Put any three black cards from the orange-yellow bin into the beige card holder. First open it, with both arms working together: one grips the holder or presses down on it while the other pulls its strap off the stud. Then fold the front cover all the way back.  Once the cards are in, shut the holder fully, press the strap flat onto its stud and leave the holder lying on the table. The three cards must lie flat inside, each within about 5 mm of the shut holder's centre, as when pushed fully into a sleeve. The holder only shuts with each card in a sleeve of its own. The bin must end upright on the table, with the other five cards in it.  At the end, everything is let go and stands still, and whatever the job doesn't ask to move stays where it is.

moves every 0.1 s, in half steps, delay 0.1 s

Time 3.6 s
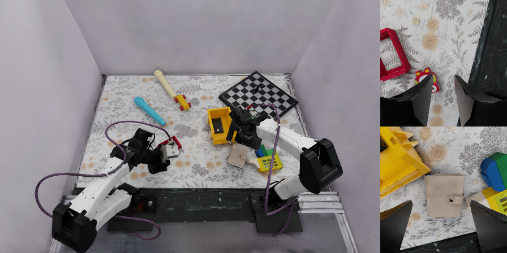C559 R559726358514592536593501463092 L475720330565575513519500402035

L503490495
L500490498
L500490498
L500488498
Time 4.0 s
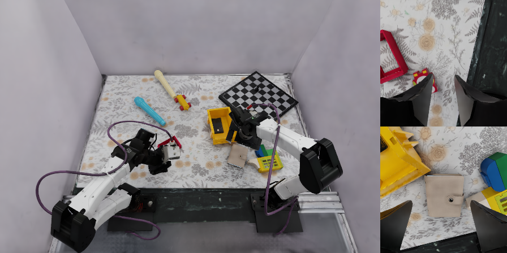C559 R559726358514592536593501463092 L476721329565575511517499401035

L502488498
L502490500
L500494500
L500500498
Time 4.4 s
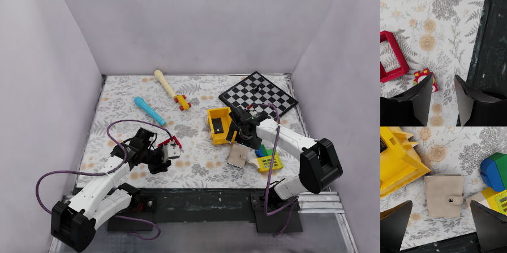C559 R559726358514592536593500463092 L476719329565575511517499401035

hold
hold
hold
R502520498
R505540497
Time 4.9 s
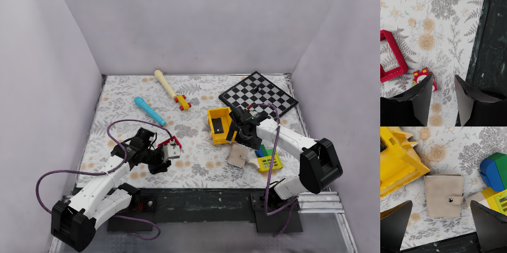C559 R559726358514592536593500463092 L476719329564576510517499401035

R505554497
R499552506
R492534517507498506500
R487526522509498506500
